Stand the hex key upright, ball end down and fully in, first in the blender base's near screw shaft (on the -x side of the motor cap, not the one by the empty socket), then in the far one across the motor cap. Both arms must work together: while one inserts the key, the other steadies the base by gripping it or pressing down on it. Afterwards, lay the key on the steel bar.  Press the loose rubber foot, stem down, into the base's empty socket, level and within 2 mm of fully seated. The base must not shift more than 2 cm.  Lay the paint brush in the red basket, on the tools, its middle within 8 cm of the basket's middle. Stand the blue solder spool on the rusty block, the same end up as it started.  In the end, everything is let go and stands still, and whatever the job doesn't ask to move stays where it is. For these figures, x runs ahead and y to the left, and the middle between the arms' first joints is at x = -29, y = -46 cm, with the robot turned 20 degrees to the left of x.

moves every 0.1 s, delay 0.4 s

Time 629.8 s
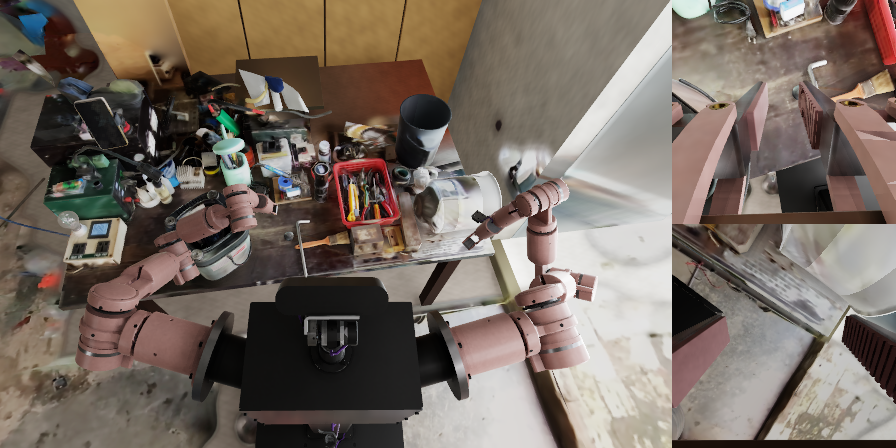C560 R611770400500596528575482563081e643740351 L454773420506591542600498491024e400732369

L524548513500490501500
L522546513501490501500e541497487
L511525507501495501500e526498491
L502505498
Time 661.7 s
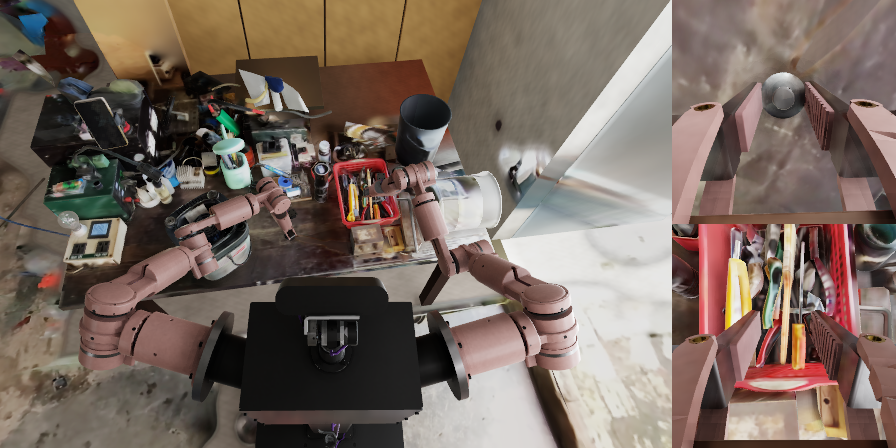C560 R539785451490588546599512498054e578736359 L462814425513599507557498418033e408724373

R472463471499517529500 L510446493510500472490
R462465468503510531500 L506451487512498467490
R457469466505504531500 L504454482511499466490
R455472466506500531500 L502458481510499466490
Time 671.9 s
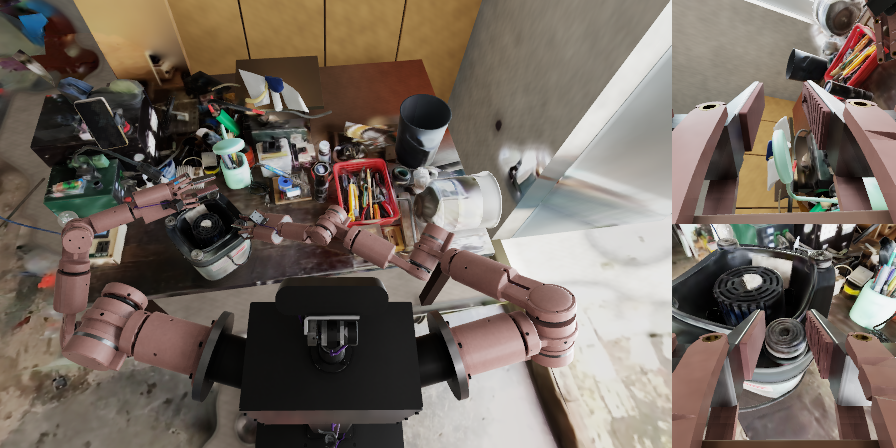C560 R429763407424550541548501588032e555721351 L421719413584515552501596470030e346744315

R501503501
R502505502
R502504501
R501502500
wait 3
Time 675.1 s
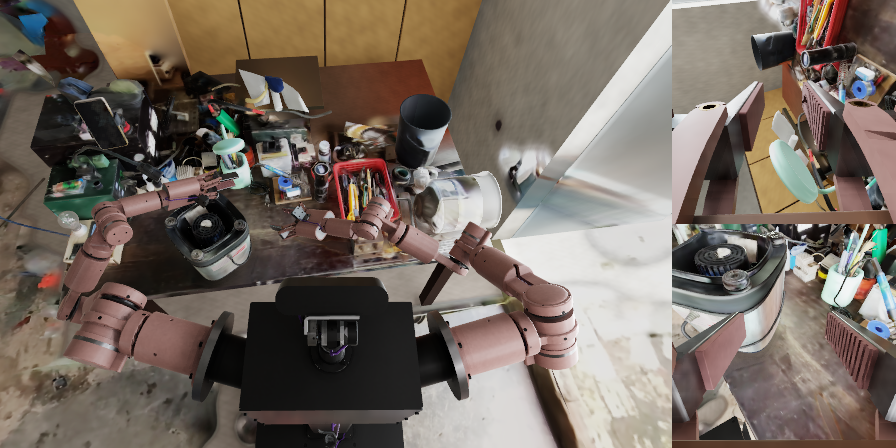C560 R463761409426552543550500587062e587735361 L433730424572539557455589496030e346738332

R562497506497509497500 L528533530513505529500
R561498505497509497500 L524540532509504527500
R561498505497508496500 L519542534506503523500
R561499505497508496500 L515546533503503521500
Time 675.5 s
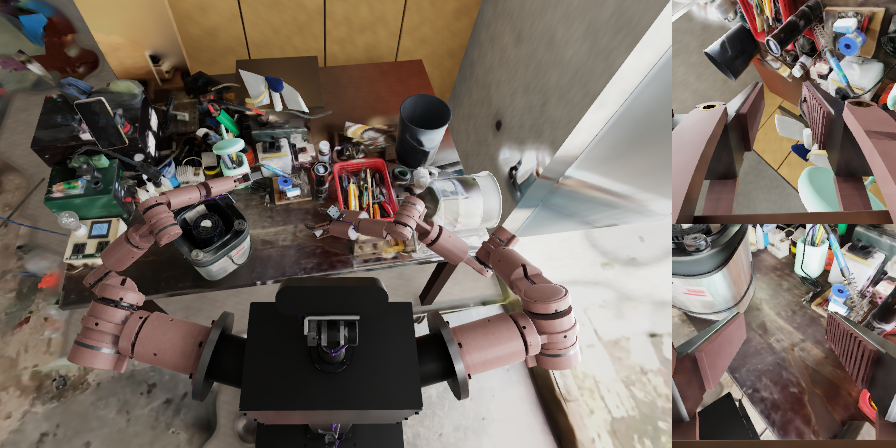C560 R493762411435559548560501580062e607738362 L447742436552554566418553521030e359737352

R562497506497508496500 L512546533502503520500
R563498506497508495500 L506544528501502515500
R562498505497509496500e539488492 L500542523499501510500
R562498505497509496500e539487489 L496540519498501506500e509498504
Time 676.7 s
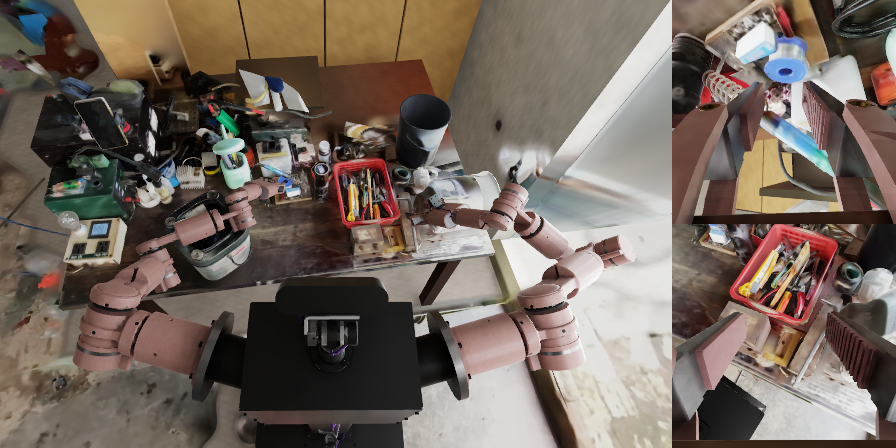C560 R568759417465575557585500553062e656720355 L453796468522571567405499532042e387734367

hold
hold
hold
hold
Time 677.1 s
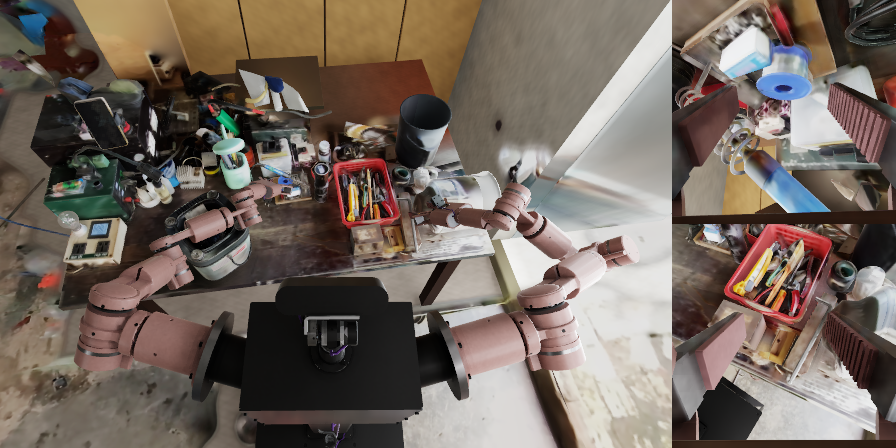C560 R568759417465575557585500553062e657719354 L455803474522572566405499532066e393733368

L502504508500502500500
L504508515500504500500
L503509515500503500500
L503509513500502500500
L504508510
L503509509
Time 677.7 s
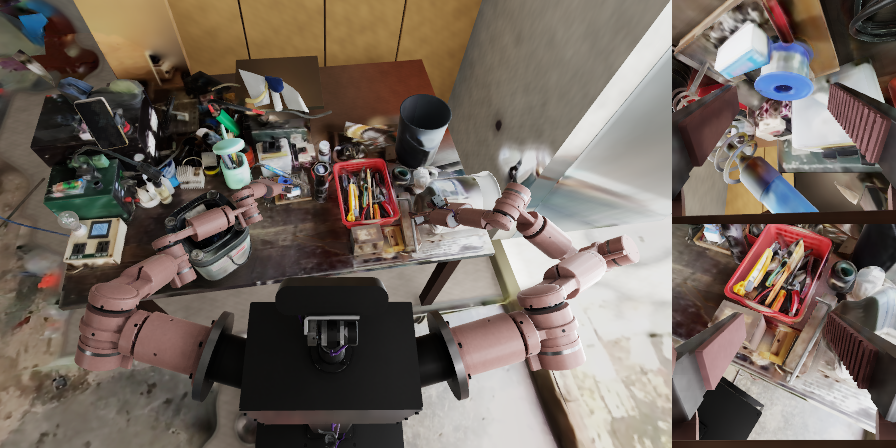C560 R568758417465575557585500553062e657719354 L456804476524571566406499535066e396732369

L503504505500500500476
L502499501500500500476
L500500500500500500484
L500500500500500500486
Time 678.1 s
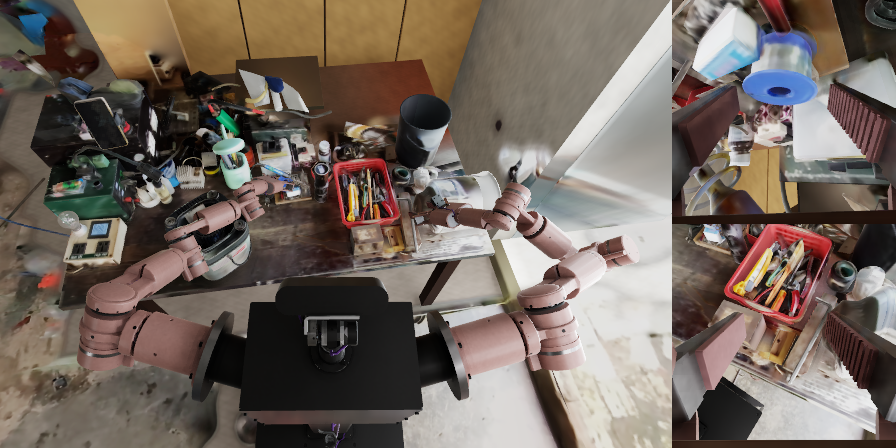C560 R568758417465575557585500553062e657719354 L457809482525571565407499537066e405727372

L500500500500500500486
L500500499500500500486
hold
hold
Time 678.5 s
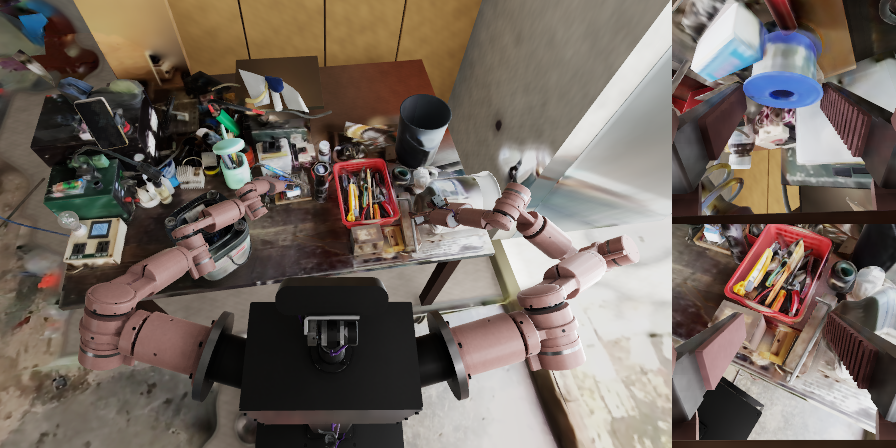C560 R568758417465575557585500553062e657719354 L458809482526571565407499537057e409725372

hold
hold
hold
hold
hold
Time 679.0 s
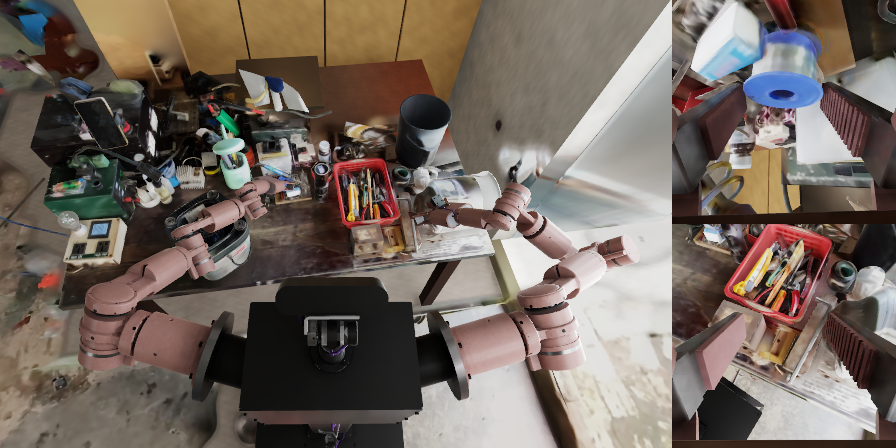C560 R568758417465575557585500553062e657719354 L458809482525571565407499538057e409725372

L496495500
L491489499
L483487496500495500490
L478486494500491500490
L486483483500493500490
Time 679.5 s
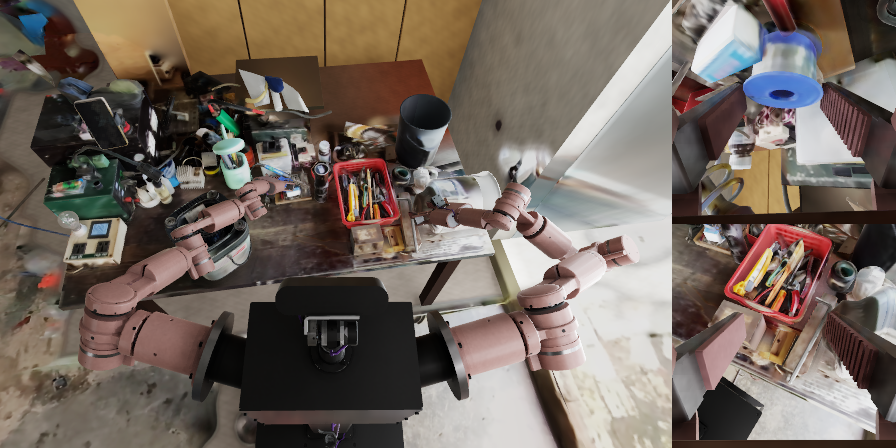C560 R568758417465575557585500553062e657719354 L458808482526572565407499538057e406726372

L495481473500496500490
L503480468500500500490
L512479466499503500490
L523476468499507500490
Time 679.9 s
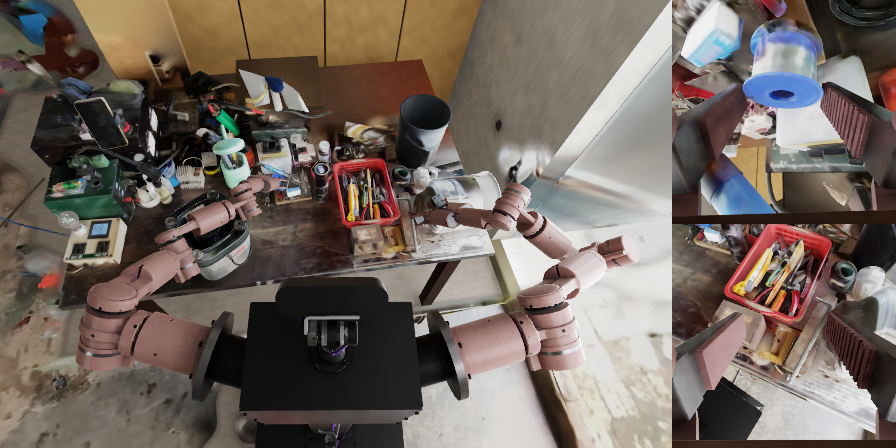C560 R568758417465575557585500553062e657719354 L451801478519572567404499529057e395731370

L533472471500511500490
L536473472501512500490
L538474472501512500490
L541482472500511500490
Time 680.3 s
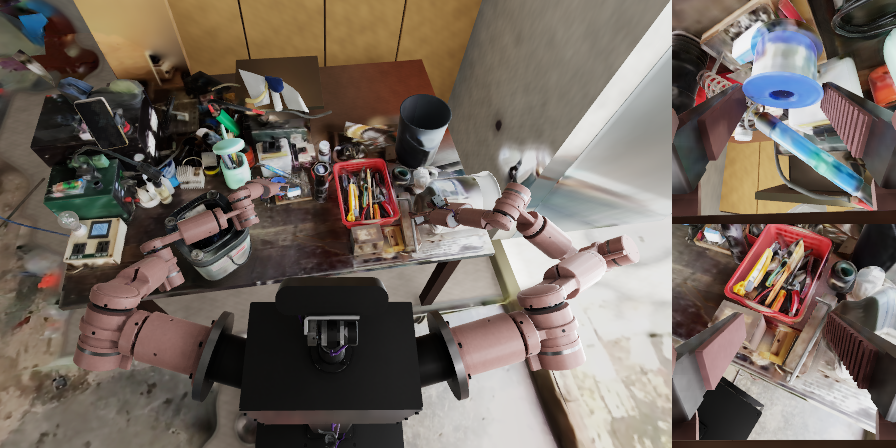C560 R568758417465575557585500553062e657719354 L457791464523572566405500533057e387734368

L544487473500511500490
L546494474500510500490
L548499475500509500490e531511494
L548504475500509500490e534514490
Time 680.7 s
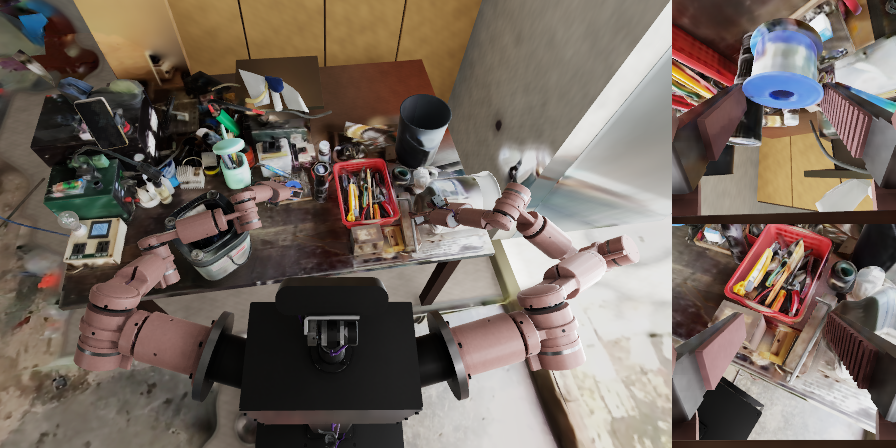C560 R568758417465575557585500553062e657719354 L473780453533571562413499549057e388732369

L550506473499508499490
L549506474500508500490
L548506475500508500490
L547506476500508500490e536507486
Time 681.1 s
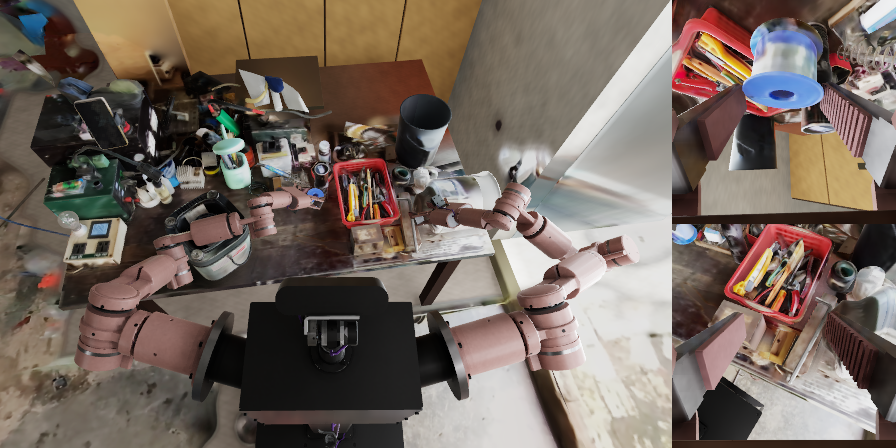C560 R568758417465575557585500553062e657719354 L494778441543571556421499561057e399733368

L547506476500508500490e538507483
L550507473499507499490
L549506474500508500490
L531515483500505500490
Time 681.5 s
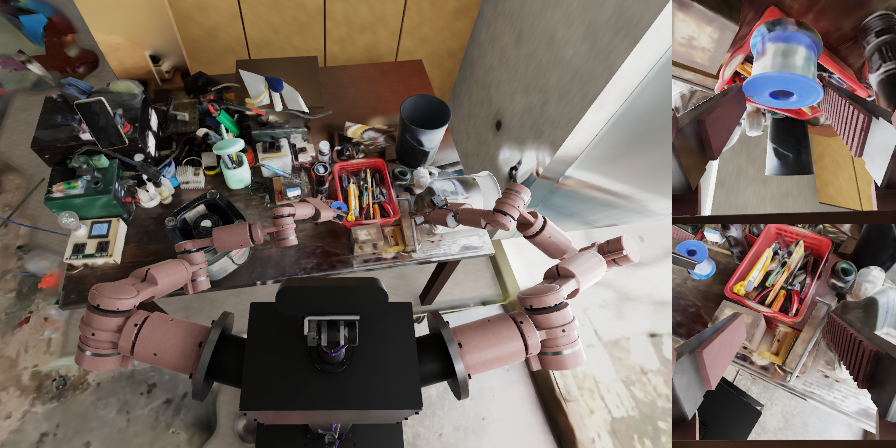C560 R568758417465575557585500553062e657719354 L512782432548572551428499569057e411734366

L515523492500502500490e514508485
L506523496e509509487
L500521498
L500514499
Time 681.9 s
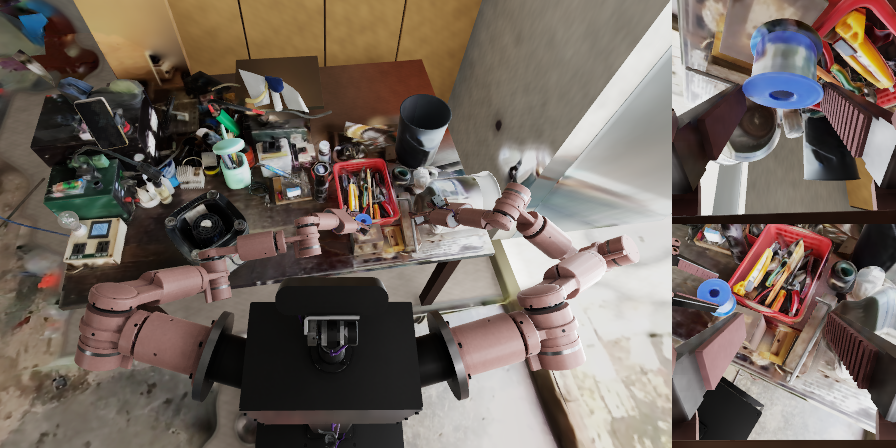C560 R568758417465575557585500553062e657719354 L534785421554571545437499577057e425735360

L500510500
L500505500
hold
hold
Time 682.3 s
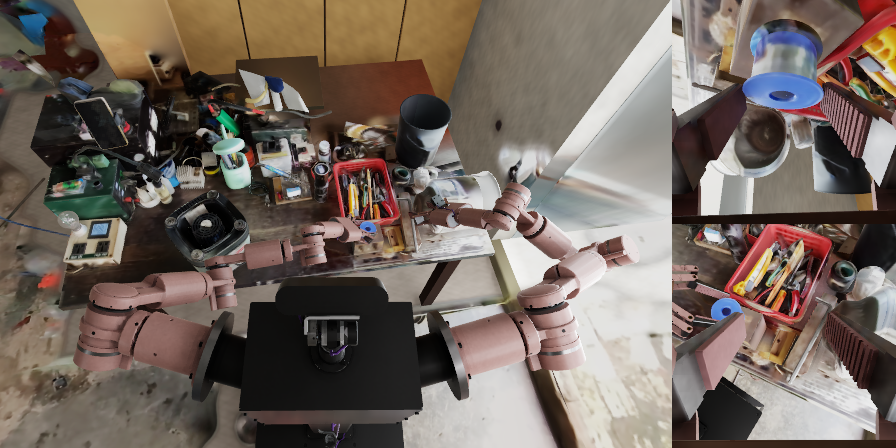C560 R568758417465575557585500553062e657719354 L534795420554572544437499578057e429737356

hold
L500500500500500500520
L500500500500500500520
L500500500500500500516
hold
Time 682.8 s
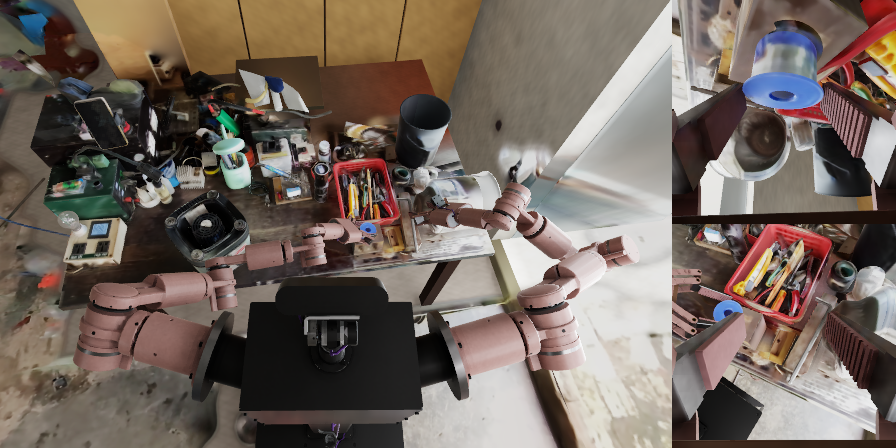C560 R568758417465575557585500553062e657719354 L534796421554572545437499578057e429738356

hold
hold
hold
hold
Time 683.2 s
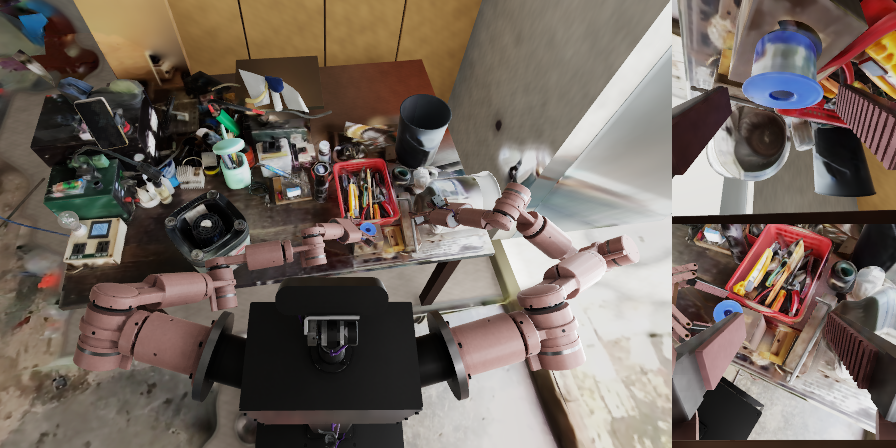C560 R568758417465575557585500553062e657719354 L534796421554572545437499578075e428738356

hold
L489486491
L478472483
L480460483
L480455484
L485449488e497498504
L491447492e504492506
L496471496
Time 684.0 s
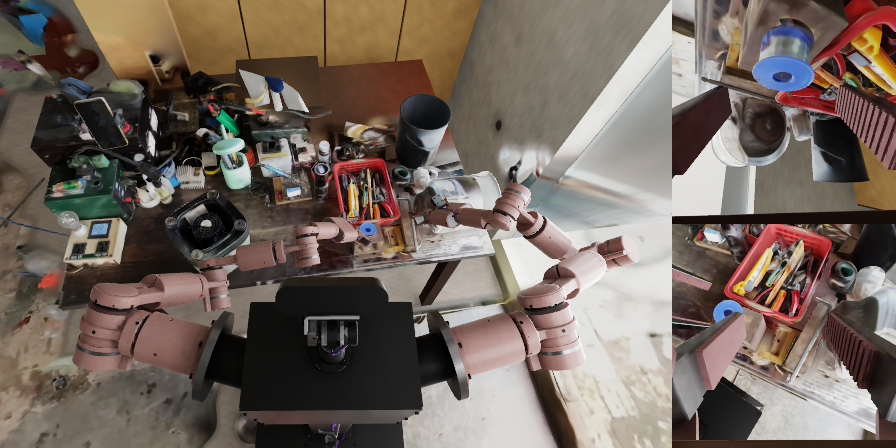C560 R568758417465575557585500553062e657719354 L528785415554571545437499578075e423740357

L501492499
hold
hold
hold
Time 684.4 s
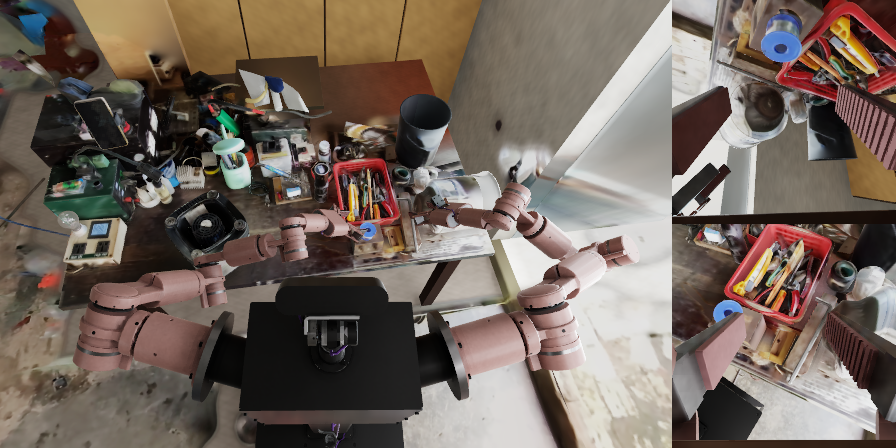C560 R568758417465575557585500553062e657719354 L523767411554571545437499578075e421739359

hold
hold
hold
hold
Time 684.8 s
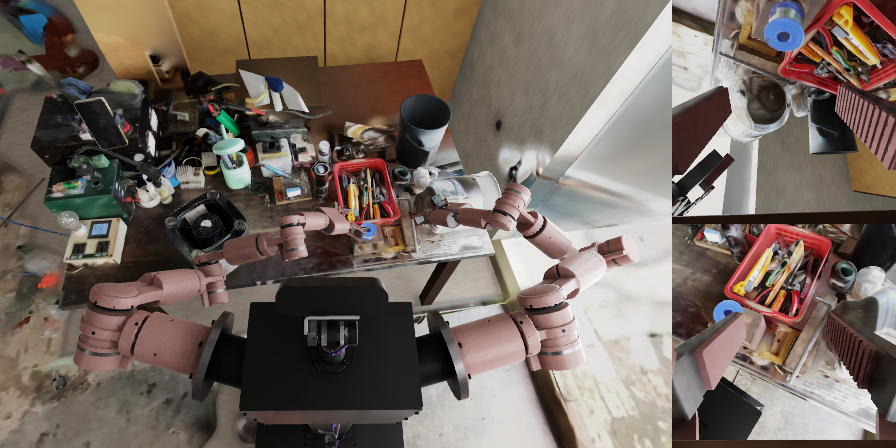C560 R568758417465575557585500553062e657719354 L524765411555570545437499578075e421738359

hold
hold
hold
hold
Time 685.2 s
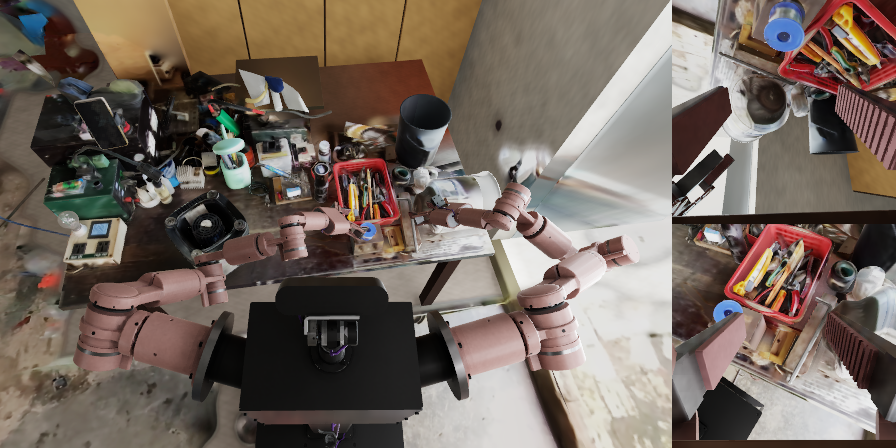C560 R568758417465575557585500553062e657719354 L524765411555570545437499578075e421738359

hold
hold
hold
hold
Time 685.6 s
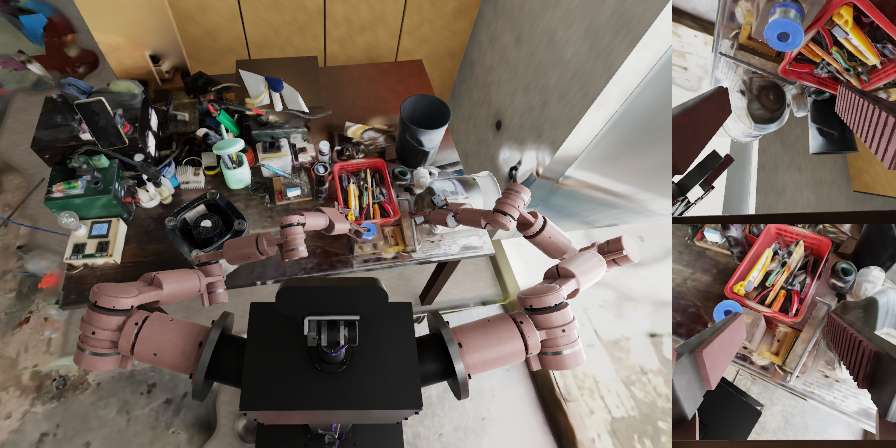C560 R568758417465575557585500553062e657719354 L524765411555570545437499578075e421738359

done
